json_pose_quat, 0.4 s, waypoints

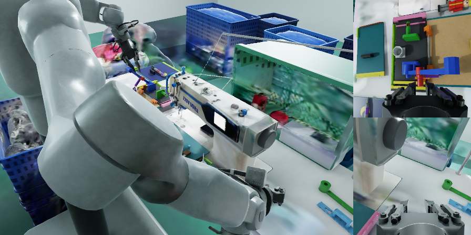R 420 -523 90, 81 19 -55, 37 -90 23, 35. L 459 326 130, 24 -24 -94, -97 1 -25, 21. Camera -124 -763 711, 50 65 -58, 80 -61 0
{"right": {"position": [0.420, -0.523, 0.090], "rotation": [0.010, 0.853, 0.221, 0.472], "gripper": 0.035}, "left": {"position": [0.459, 0.326, 0.130], "rotation": [0.005, -0.683, 0.710, -0.173], "gripper": 0.021}}

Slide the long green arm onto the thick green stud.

{"right": {"position": [0.446, -0.568, 0.082], "rotation": [0.034, 0.870, 0.181, 0.457], "gripper": 0.034}, "left": {"position": [0.458, 0.327, 0.132]}}
